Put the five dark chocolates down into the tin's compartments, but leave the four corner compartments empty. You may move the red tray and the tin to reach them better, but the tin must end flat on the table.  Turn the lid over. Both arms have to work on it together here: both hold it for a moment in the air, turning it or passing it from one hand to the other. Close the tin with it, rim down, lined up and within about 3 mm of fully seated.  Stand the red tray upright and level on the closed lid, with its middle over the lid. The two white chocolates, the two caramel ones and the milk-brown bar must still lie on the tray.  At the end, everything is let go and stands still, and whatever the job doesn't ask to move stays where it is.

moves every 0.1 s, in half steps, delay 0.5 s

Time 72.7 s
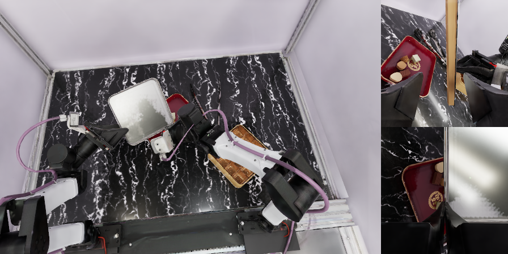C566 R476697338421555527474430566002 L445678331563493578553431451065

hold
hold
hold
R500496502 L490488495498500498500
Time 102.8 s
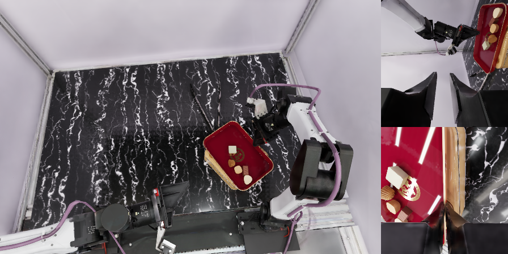C566 R560711326459591503579534552004 L499664279596510525491599494020

R506500503
R506500501
R506500501
R510484499498498498500
R516466497494498497500
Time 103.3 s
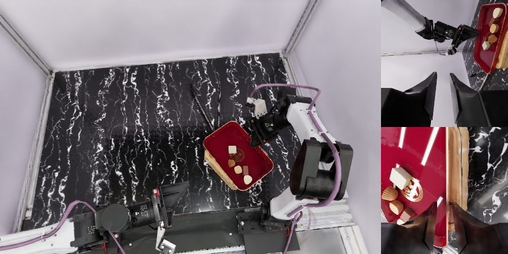C566 R559711326457590503578536551026 L499664279596510525491599494020

R522440502494498497500
R525418508496496498500
R525412510
R522412506498496498500
R516430501
R512446497498496498500
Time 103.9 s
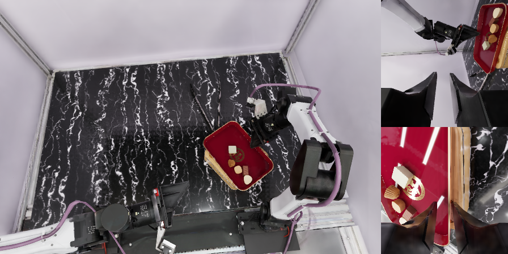C566 R559708326457590502578537550026 L499664279596510525491599494020

R509468493
R507484493
R507490495
R508490501
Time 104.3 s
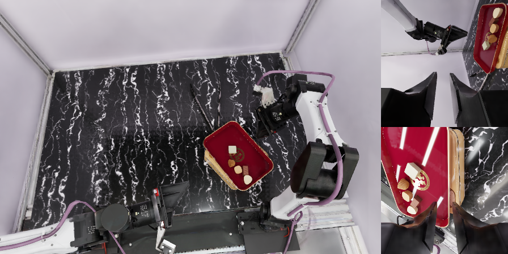C566 R562695330457590505579535551026 L499664279596510525491599494020

R508490503
R508490503
R508492503
R506496499
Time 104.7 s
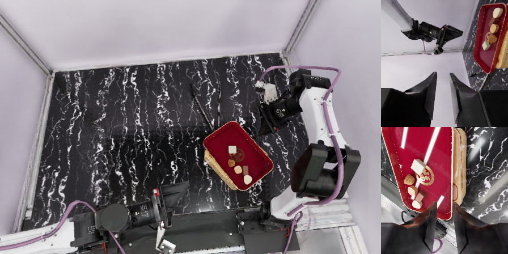C566 R563692329457590503579536550026 L499664279596510525491599494020

hold
hold
hold
hold
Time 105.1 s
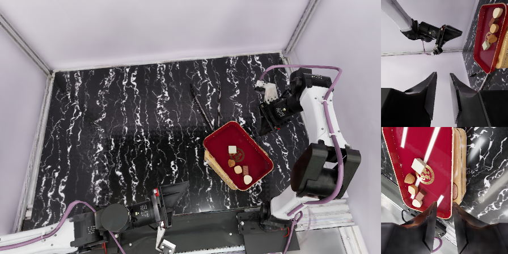C566 R563691330457590503578535551026 L499664279596510525491599494020

hold
hold
hold
hold
